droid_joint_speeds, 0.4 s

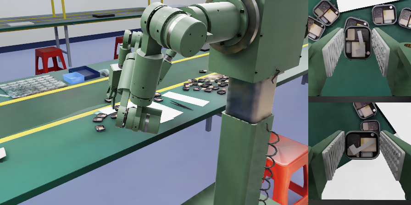R joints 155 -116 10 58 45 -67 -150, 447 152 73, 30 41 -86, 80 -60 0, 44. L joints -104 -87 134 -125 1 111 -30, 462 277 75, 40 -11 -91, -26 -97 0, 35. Camera -527 918 584, 70 -60 -39, -65 -76 0

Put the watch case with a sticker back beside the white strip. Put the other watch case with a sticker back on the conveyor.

[0.09, 0.09, 0.11, 0.06, 0.08, -0.07, -0.09, 0.61, -0.20, -0.13, 0.00, 0.18, -0.05, 0.05, -0.03, 0.68]
